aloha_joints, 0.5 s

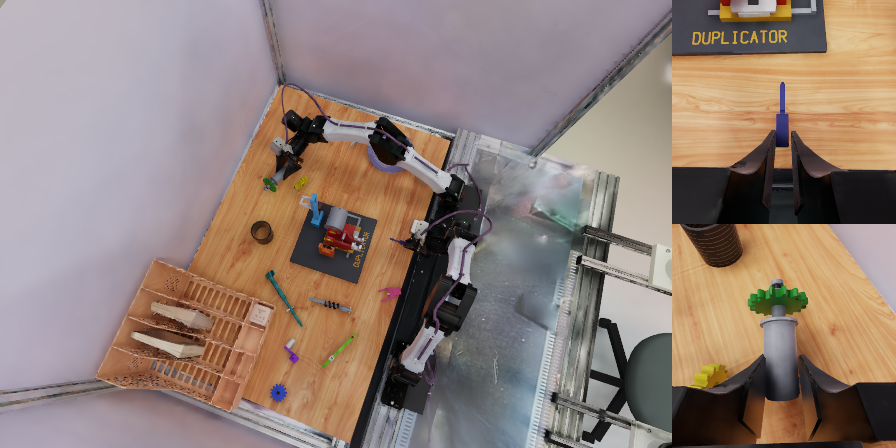R joints -3 151 127 -25 -63 -45, 598 -196 48, 34 87 -35, 93 -37 -2, 32. L joints -94 126 91 -61 -61 -97, 102 -98 54, 87 -1 -49, 0 -100 1, 12. Camera 214 303 1349, 10 -28 -95, -94 -34 0
[-1.643, 2.199, 1.590, -1.058, -1.059, -1.696, 0.14, -0.049, 2.632, 2.216, -0.439, -1.094, -0.783, 0.38]

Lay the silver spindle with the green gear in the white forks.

[-1.643, 2.199, 1.590, -1.058, -1.058, -1.696, 0.00, -0.048, 2.614, 2.233, -0.445, -1.093, -0.781, 0.00]
